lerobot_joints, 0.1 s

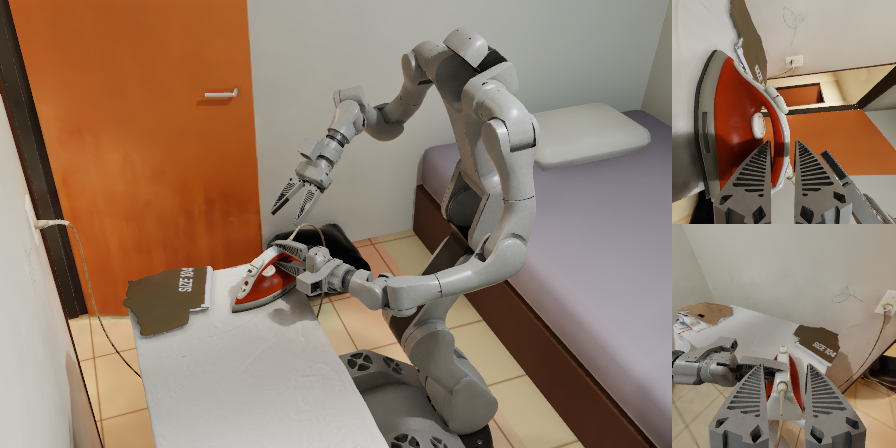R joints -74 -33 -5 -151 72 -74 -35, 477 -42 187, 71 44 -55, 53 -85 0, 74. L joints 74 21 2 -90 -94 56 -10, 515 -4 100, 51 -85 -11, -3 -14 99, 42. Camera 892 1483 1237, -28 -78 -56, -94 34 0
{"right_j1.pos": -73.8, "right_j2.pos": -32.7, "right_j3.pos": -5.2, "right_j4.pos": -151.1, "right_j5.pos": 71.5, "right_j6.pos": -73.9, "right_j7.pos": -34.8, "right_grip.pos": 62, "left_j1.pos": 73.7, "left_j2.pos": 21.3, "left_j3.pos": 2.1, "left_j4.pos": -90.3, "left_j5.pos": -94.5, "left_j6.pos": 55.9, "left_j7.pos": -10.2, "left_grip.pos": 35}

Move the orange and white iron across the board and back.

{"right_j1.pos": -73.6, "right_j2.pos": -35.5, "right_j3.pos": -5.7, "right_j4.pos": -150.7, "right_j5.pos": 73.6, "right_j6.pos": -71.3, "right_j7.pos": -36.1, "right_grip.pos": 63, "left_j1.pos": 73.2, "left_j2.pos": 20.8, "left_j3.pos": 2.7, "left_j4.pos": -89.9, "left_j5.pos": -93.8, "left_j6.pos": 55.3, "left_j7.pos": -10.4, "left_grip.pos": 33}
